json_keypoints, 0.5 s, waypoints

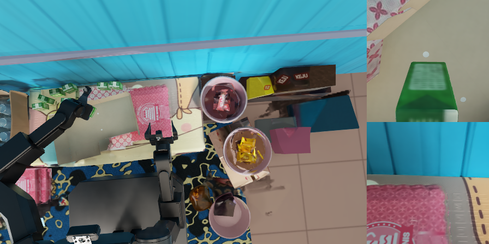R 447 -227 171, 94 1 -34, 2 -100 3, 99. L 541 113 159, 9 -4 -100, -47 -88 -1, 25. Camera 342 -328 1377, 9 0 -100, -8 -100 -1
{"right": {"points": [334.0, -227.8, 212.1, 446.0, -167.7, 169.9, 447.8, -286.6, 173.0]}, "left": {"points": [530.6, 118.1, 278.7, 530.5, 93.4, 159.1, 551.7, 132.9, 159.3]}}

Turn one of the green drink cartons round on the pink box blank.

{"left": {"points": [509.4, 33.3, 276.1, 500.9, 11.7, 156.7, 532.1, 35.0, 156.6]}}
